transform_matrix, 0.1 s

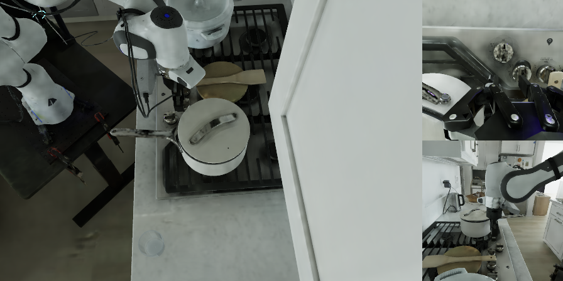R 490 246 101, -1 -2 -100, -72 69 -1, 39. Camera 961 -126 983, -31 34 -89, 75 66 -1
matrix: -0.692 -0.722 -0.005 0.490 -0.722 0.692 -0.022 0.246 0.020 -0.012 -1.000 0.101; gripper: 0.039

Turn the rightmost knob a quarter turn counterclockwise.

matrix: -0.674 -0.739 0.000 0.467 -0.739 0.674 -0.002 0.214 0.002 -0.001 -1.000 0.089; gripper: 0.038
